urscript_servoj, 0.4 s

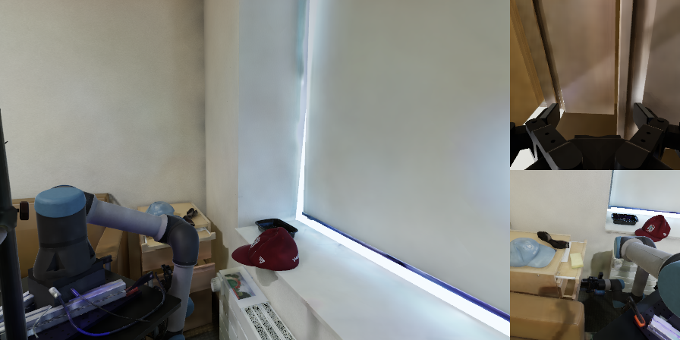R joints -206 25 76 -215 8 25, 516 166 -196, 39 91 14, 4 13 -99, 85. Camera -388 -829 530, 88 45 -13, 45 -89 2
servoj([-3.6031, 0.4364, 1.3201, -3.7491, 0.1482, 0.4434])
rq_move(1)

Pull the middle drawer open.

servoj([-3.5851, 0.2177, 1.6581, -3.6367, -0.1586, 0.2092])
rq_move(0)
